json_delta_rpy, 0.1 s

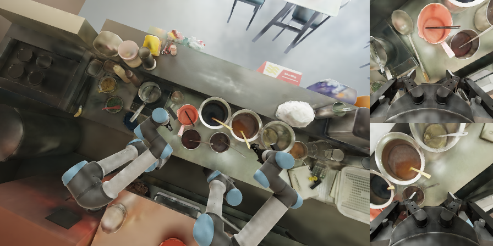R 332 -333 322, 1 -1 -100, -68 -74 0, 85. L 324 303 286, -2 1 -100, -55 -84 0, 85. Camera 252 135 1257, 12 4 -99, 35 -94 0

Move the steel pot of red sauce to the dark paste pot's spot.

{"left": {"position": {"x": -2.3, "y": -8.4, "z": -7.2}, "rotation": {"roll": 0.1, "pitch": -0.4, "yaw": 3.3}}}
